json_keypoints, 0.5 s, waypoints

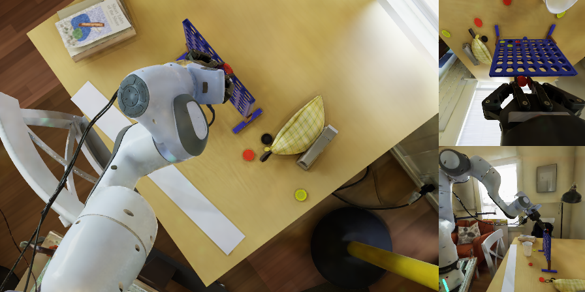R 657 62 268, 53 -22 -82, 38 93 0, 31. Camera 400 -70 1266, 10 6 -99, 49 -87 0
{"arm": {"points": [592.9, 88.0, 366.0, 647.4, 38.2, 268.1, 666.5, 85.1, 268.0]}}

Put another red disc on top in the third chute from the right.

{"arm": {"points": [593.6, 87.4, 358.4, 650.4, 44.2, 260.2, 664.5, 79.1, 260.2]}}
